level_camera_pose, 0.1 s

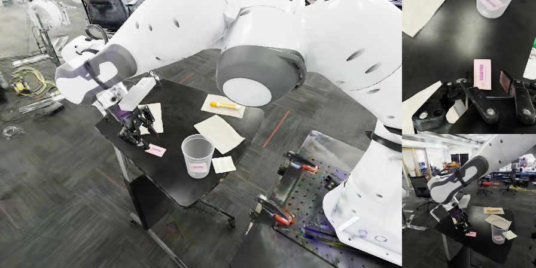R -161 580 530, 49 86 -18, -35 0 -94, 50. Camera 624, 0 72 69, 100 0 0
R460645382549586482465500406050

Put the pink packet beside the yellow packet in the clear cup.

R458653383547586482465500406050
